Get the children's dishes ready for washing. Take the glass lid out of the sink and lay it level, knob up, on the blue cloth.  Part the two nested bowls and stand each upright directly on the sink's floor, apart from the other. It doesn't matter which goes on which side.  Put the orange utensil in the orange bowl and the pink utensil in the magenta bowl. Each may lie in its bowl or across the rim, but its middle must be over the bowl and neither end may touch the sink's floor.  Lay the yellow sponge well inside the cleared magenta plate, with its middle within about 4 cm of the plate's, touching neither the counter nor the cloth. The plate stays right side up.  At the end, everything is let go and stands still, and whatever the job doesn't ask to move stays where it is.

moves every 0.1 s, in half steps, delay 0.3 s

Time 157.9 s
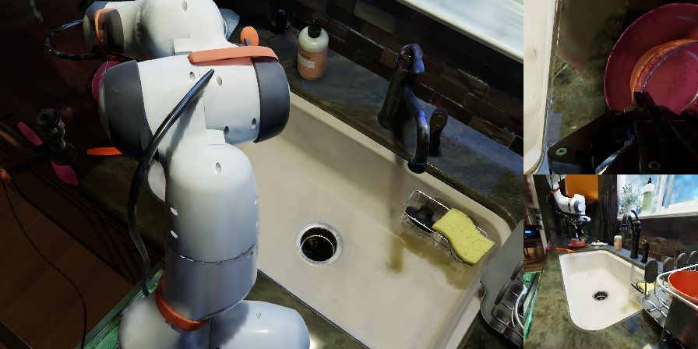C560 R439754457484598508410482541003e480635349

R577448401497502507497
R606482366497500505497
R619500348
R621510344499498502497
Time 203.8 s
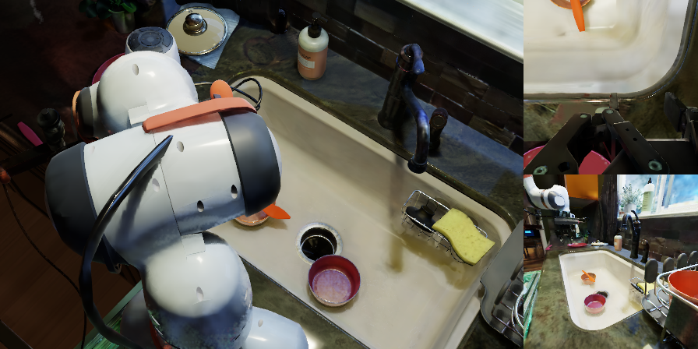C560 R441756410487599510439500421050e475620315

R353486485519512524500
R370490490516510523500
R382494494512510521500
R402498497509510518500
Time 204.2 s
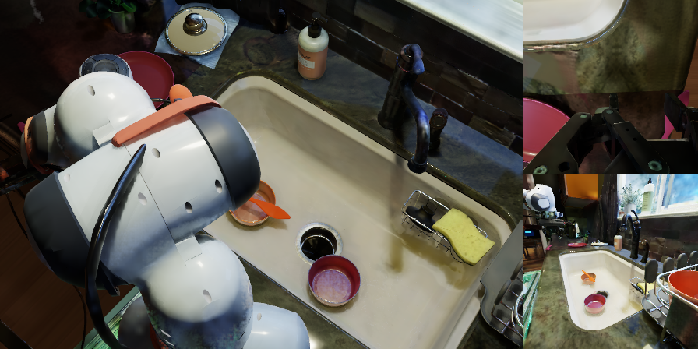C560 R416753406477594523435502424050e472620313

R414500500508508517500
R432500504505506513500
R446500506504504511500
R465500508503502508500
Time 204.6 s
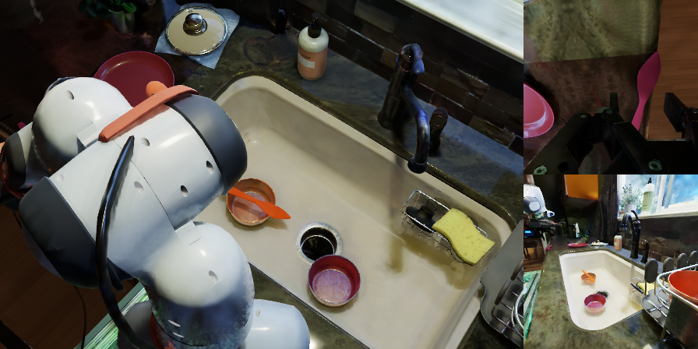C560 R401752404470590530432502427050e470621316

R479500512
R489500515
R491500515
R491498514
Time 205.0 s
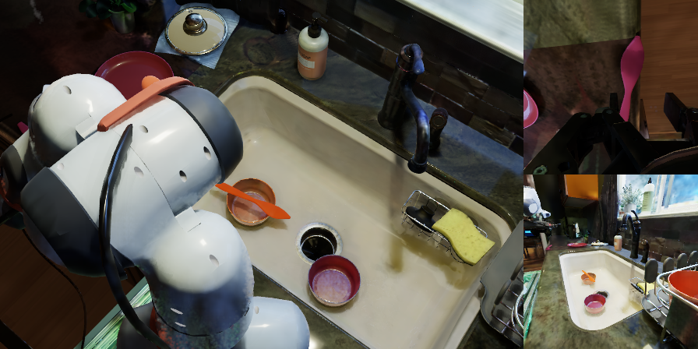C560 R395752403467589532431501428050e469621318

R491498514
R492498512
R493500510
R497500507
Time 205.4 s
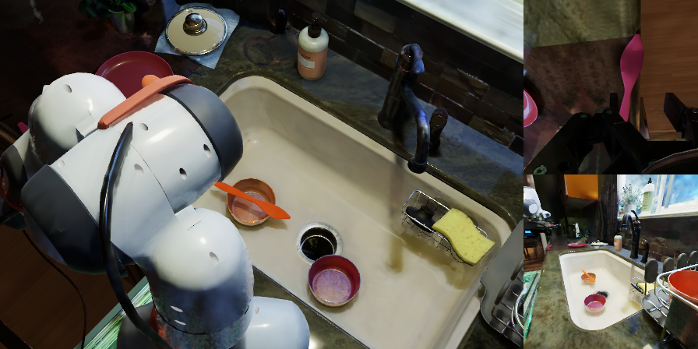C560 R395752403467589533430501428050e469622319

R498502504
hold
hold
hold
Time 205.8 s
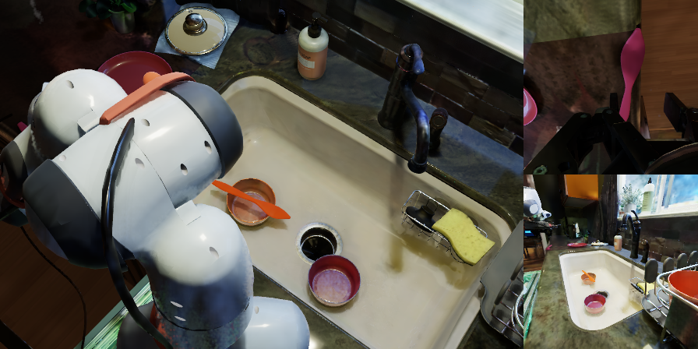C560 R394752404466588533430500429050e469622320

hold
hold
R495512506501500498505
R489526510501502498505
R476550518
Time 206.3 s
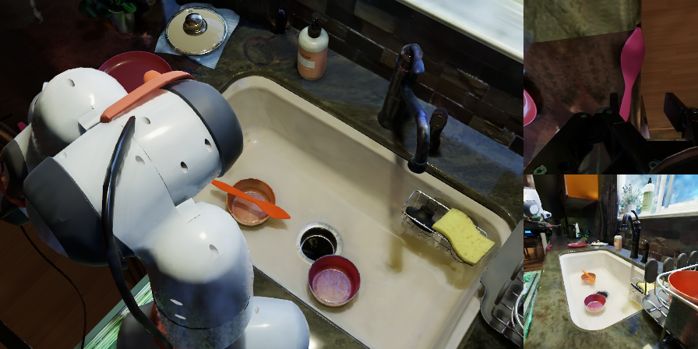C560 R394752404466588533430500428050e469622321

R465570523497508501500
R460576525497508503500
R461576528497508503500
R465570528497506501500
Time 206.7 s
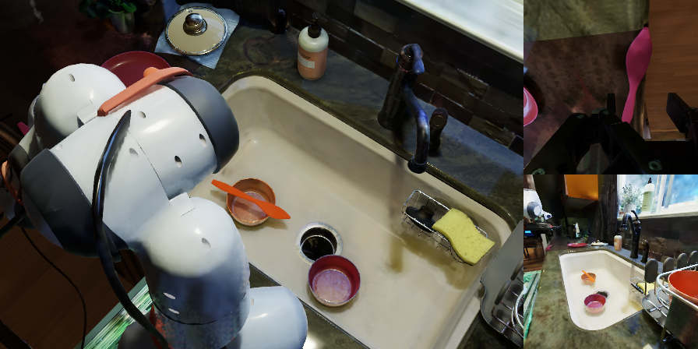C560 R393756407467588534430502428055e466624325

R469564528
R475550521
R477540516
R482524509
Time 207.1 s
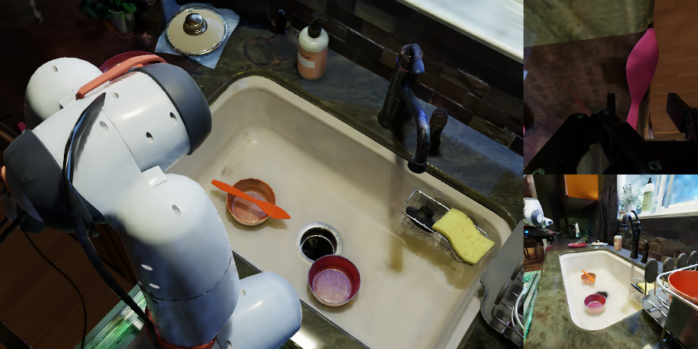C560 R389766410468589534429501430055e459629333

R487512505
R490506502
R494502499
R495502497
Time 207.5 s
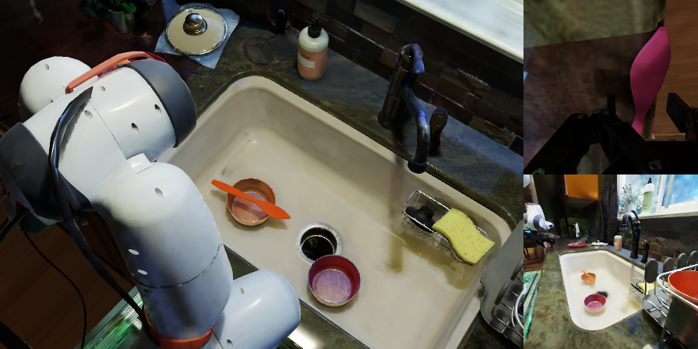C560 R387771412468589534429501430055e455633337

R496502498
hold
hold
hold
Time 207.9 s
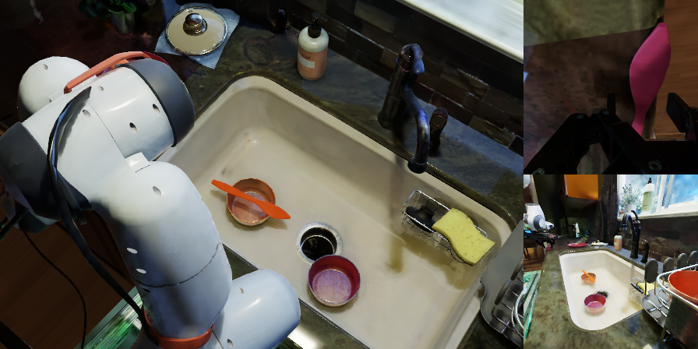C560 R387771412468589534428501430055e454633338

hold
hold
hold
R500500500500500500460
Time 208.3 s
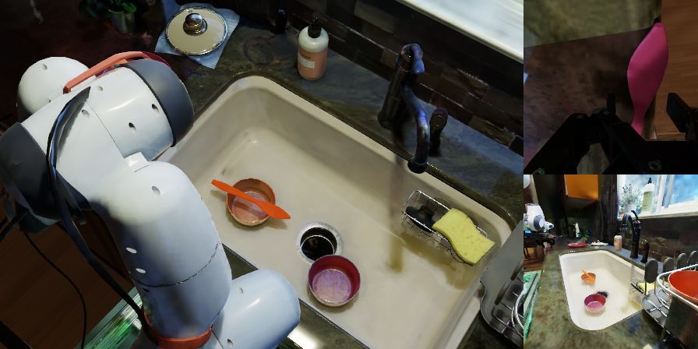C560 R386771412468589534428500431055e454633338

R500500500500500500460
R500500500500500500460
R500500500500500500460
R500500500500500500468
R500500500500500500472
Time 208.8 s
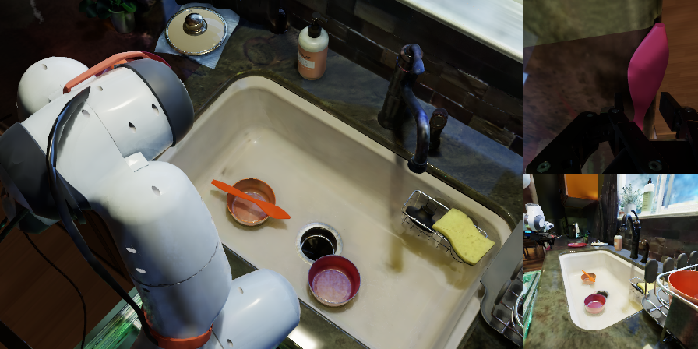C560 R386771412468589534428500431032e454633338

R500500500500500500472
R500500500500500500472
hold
hold
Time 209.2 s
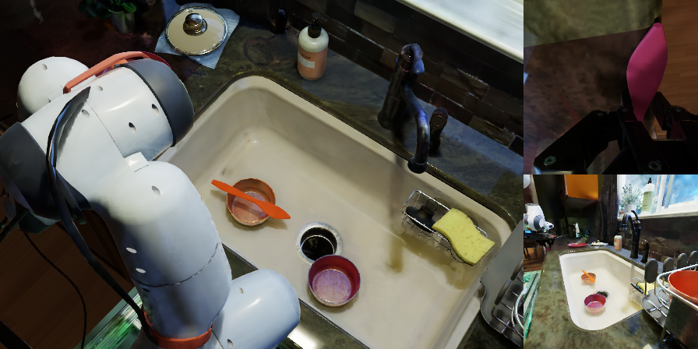C560 R386771412468589534428500431028e455633337

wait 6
R507480499
R516462499
R538432498
R562408496
R593414490
R611430485
R601456481499494493490
R601476481499492493490
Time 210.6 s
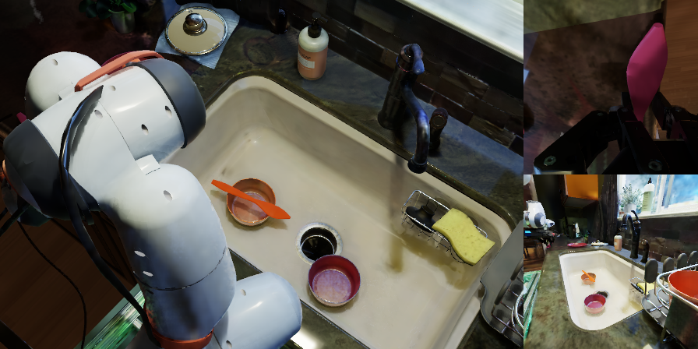C560 R389763415466587535427498432028e461630336

R576490478499492493490
R584494482499494493490
R571496485499494493490
R589496489500496491490
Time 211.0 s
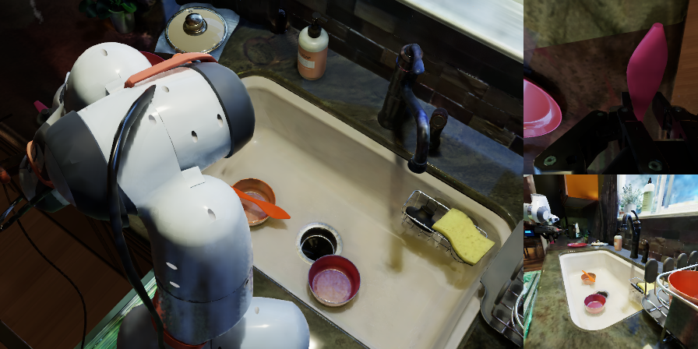C560 R401757416465587534427498432028e473626333

R604496491500494491490
R637496495500494491490
R664498499500494491490
R687502501499492493490e625498454
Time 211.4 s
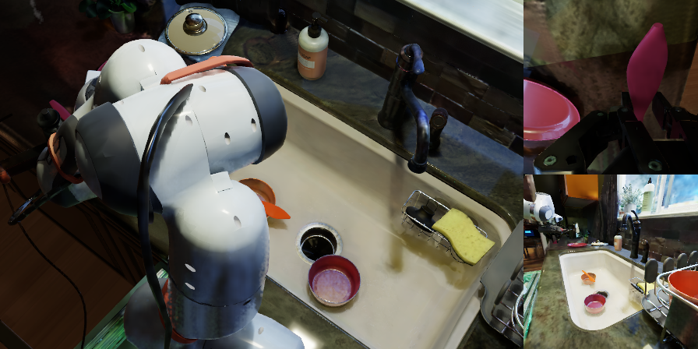C560 R411756416465587534427497431028e482625331

R700502502498492495490e641506449
R706504499499492497490e650514444
R701506494500490500490e651522436
R685516478501490503490
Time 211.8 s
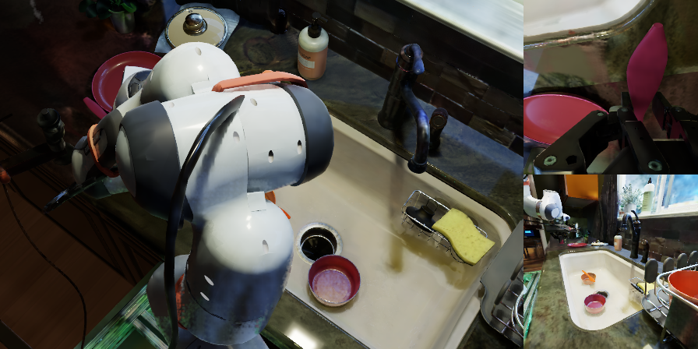C560 R434756418468588534428500431028e495624326

R663526463500490504490
R646540447499490502490
R640554435499490502490
R635568424500490500490
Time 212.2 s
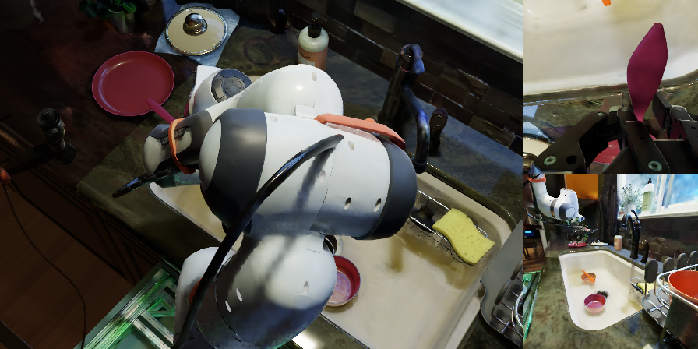C560 R466758418468589534428501431028e514627319

R630578415500490500490
R622584409500490500490
R616586406502492501490
R613586405502492501490e573554439
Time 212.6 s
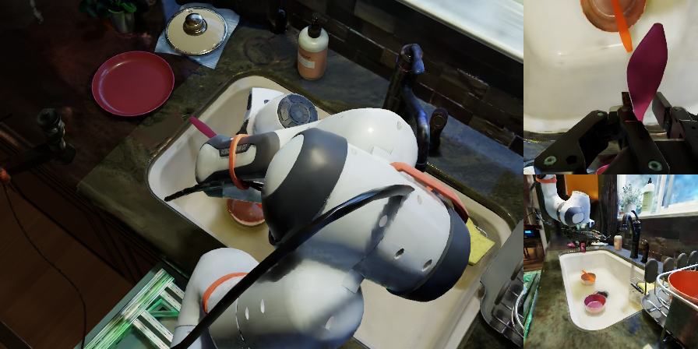C560 R489768409468589533429500430027e527632310

R613584405504492502490
R614580403504494502490
R615576404503494503490
R614568401499492502490
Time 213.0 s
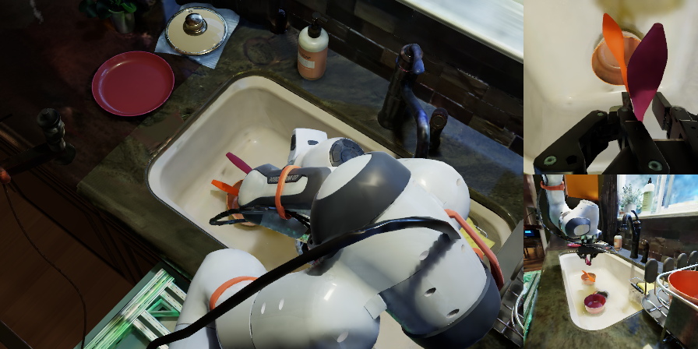C560 R508782394467589531430499428027e537639302

R612562397497492503490
R604550400497492503490
R593542404497492503490
R578538417497490503490
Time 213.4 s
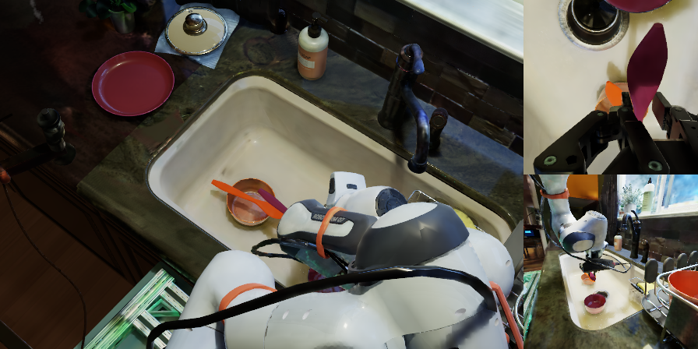C560 R526793378466589530430498428027e544647290

R564538428497490501490
R549544448499492502490
R536550460500492500490
R522556477502492501490
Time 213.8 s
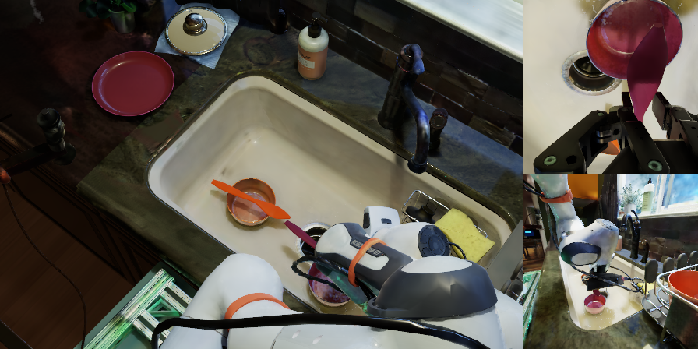C560 R539800364465590527431494428027e546652279

R512562488502492501490
R506554501502492501490
R505542509503494499490
R507524514503494497490
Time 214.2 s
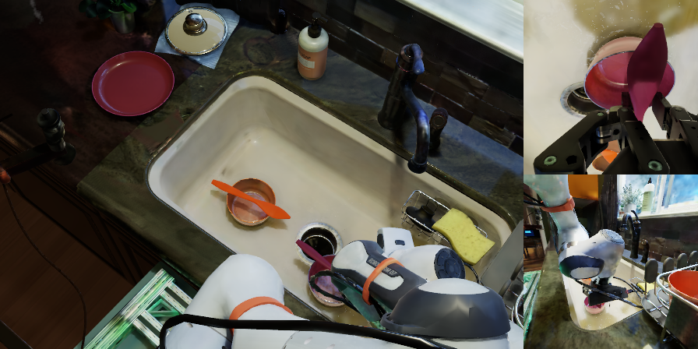C560 R543808357463589526431493428027e549658277

R508510510503494495490
R507500508503496495490
R508496506503496495490
R507496503502496496490
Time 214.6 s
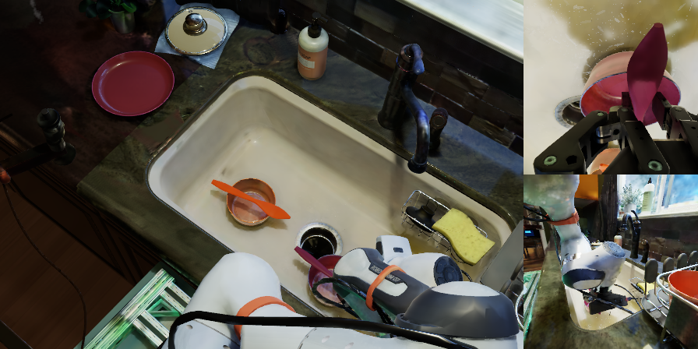C560 R543814358462589526432492427027e552663278

R505496503
R505496503
R504496502
R502496501
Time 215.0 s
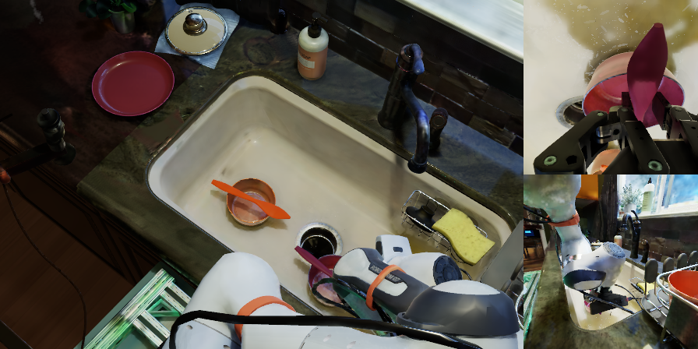C560 R543814358462589526432493427027e553663278

R503496499
R501496498
R502496496
R502496496
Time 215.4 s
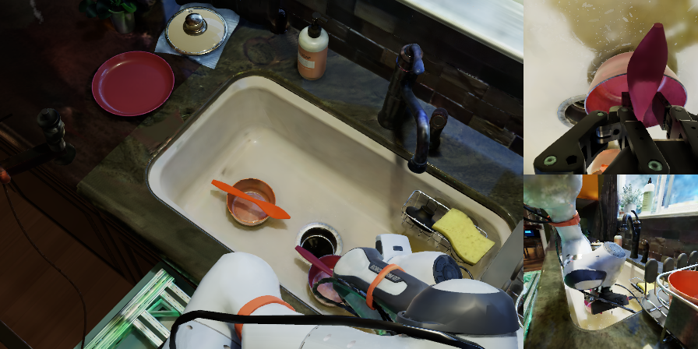C560 R544814359463589526433494426027e553663279

R502496496
R501496498
hold
R496498498
R496498500
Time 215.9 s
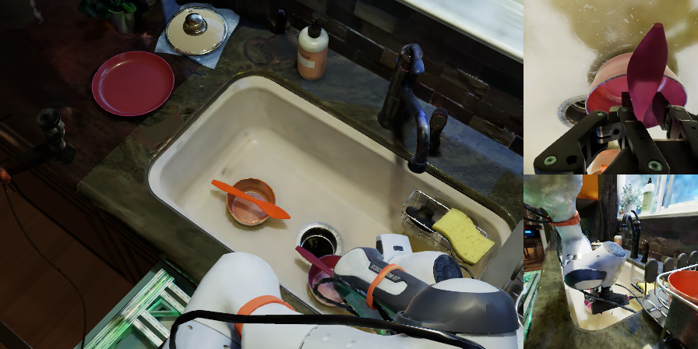C560 R544814359463589526433494426027e553663279

R496498500
R496498500
R496498500
R496498500
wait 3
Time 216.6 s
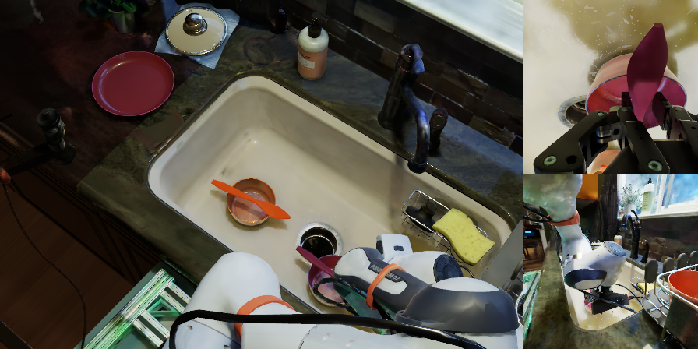C560 R544814359463589526434494425027e553663279

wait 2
R500500500500500500523
R500500500500500500523
R500500500500500500523
R500500500500500500515
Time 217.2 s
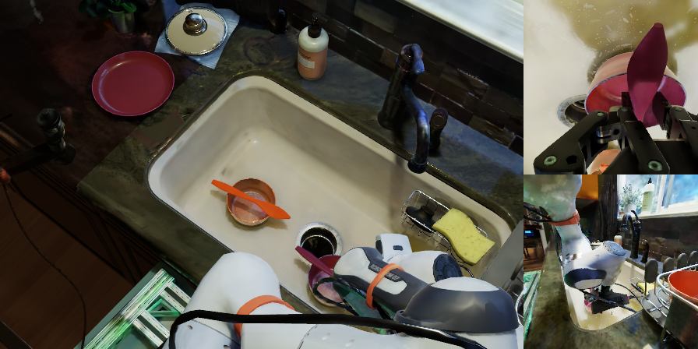C560 R544814359463589526434494425027e553662279

R500500500500502500506
hold
hold
hold
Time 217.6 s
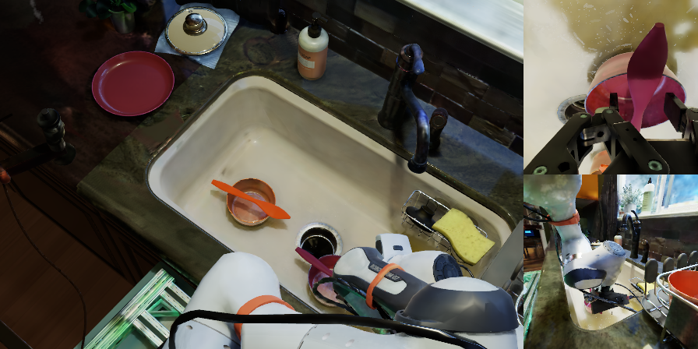C560 R544814359463589526434494425050e552662279

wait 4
R500480500496500494500
R501462498492500488500
R516426494487502476538
R531396486479500464538
R572388463472500452535
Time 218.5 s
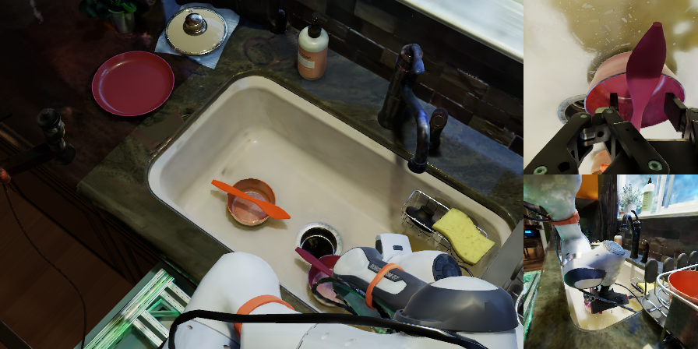C560 R544813359464590526433494426050e550659280

R607390441466500445525
R640404435462500440516
R658414441462500438507
R663426477472500447500
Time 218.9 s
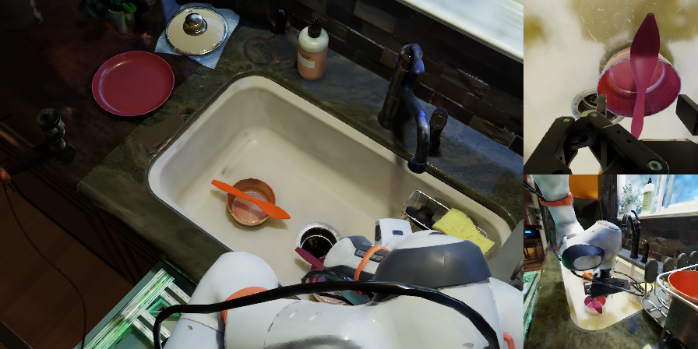C560 R551800357480596518430499428081e541644289

R664434512482502454500
R651450550490502464500
R634468567493502472500
R611486574493502481500
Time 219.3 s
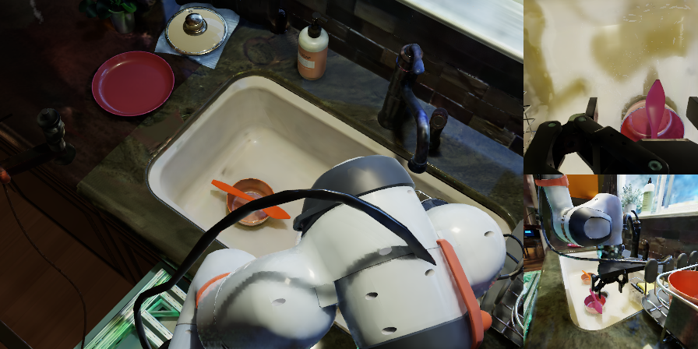C560 R573788352508600503430508429088e528631301

R596498573494502489500
R578510565495500496500
R566520557
R551526541
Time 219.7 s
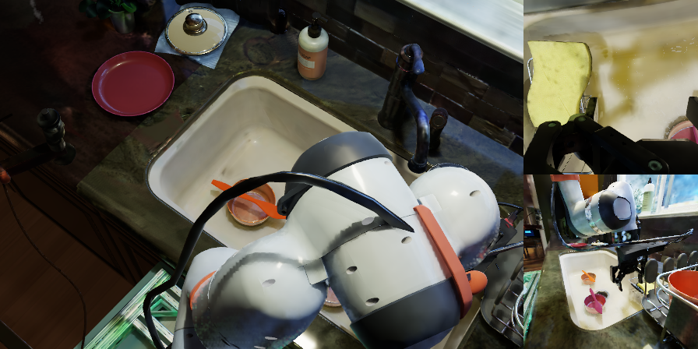C560 R590779362521598501431516429088e526631306

R539528534
R527528523497502505500
R517528515497500505500
R512526508497500505500
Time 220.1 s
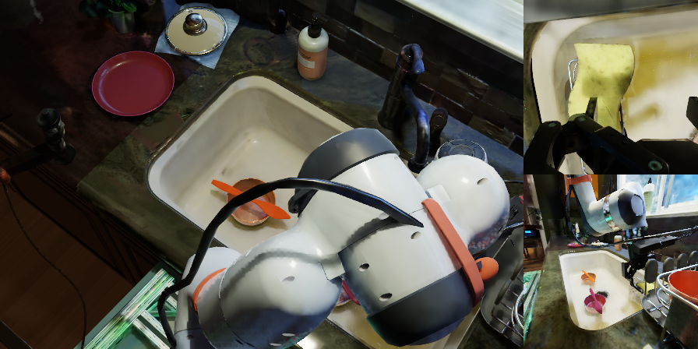C560 R597778369524597501432517429088e529633308

R509526504497500505500
R508524502
R508524502
R507522503
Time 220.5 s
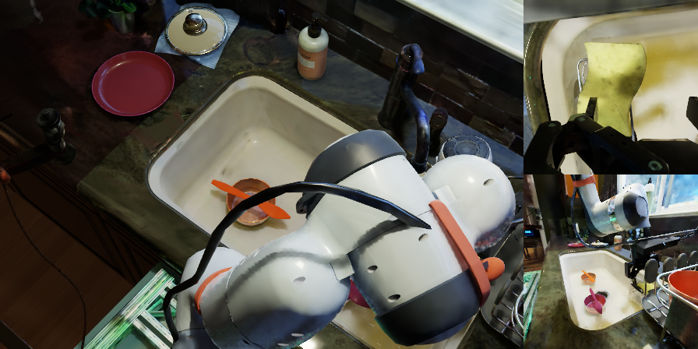C560 R598779371524597501432517429088e531635309

R505516503
R504510502
hold
hold
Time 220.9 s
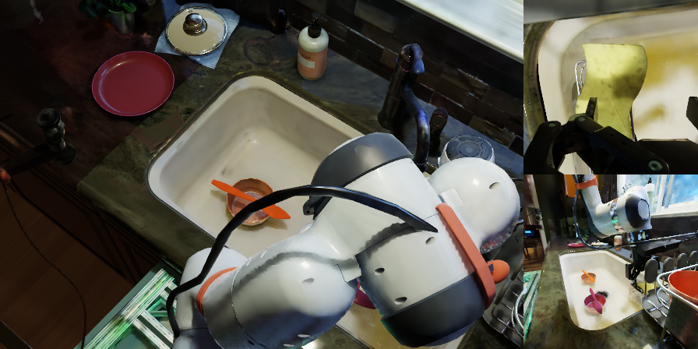C560 R599781371522598499431515429088e533636309

R499494497
R499494497
R499494497
R500496496
